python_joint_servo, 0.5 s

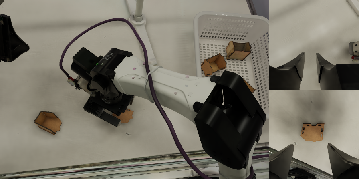R joints 53 119 89 -59 0 -8, 218 -22 40, 0 0 -100, 88 -47 0, 70. L joints 0 75 57 -24 28 8, 351 235 184, 66 -46 -59, -42 -88 21, 22. Camera 21 5 719, 37 -9 -93, -2 -100 9
right.servo_j([0.929, 2.080, 1.552, -1.033, 0.006, -0.145])
right.gripper.move(0.070)
left.servo_j([0.008, 1.304, 0.992, -0.417, 0.483, 0.135])
left.gripper.move(0.022)

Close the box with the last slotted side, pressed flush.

right.servo_j([0.923, 2.102, 1.476, -0.935, 0.007, -0.152])
left.servo_j([0.008, 1.304, 0.992, -0.421, 0.479, 0.135])
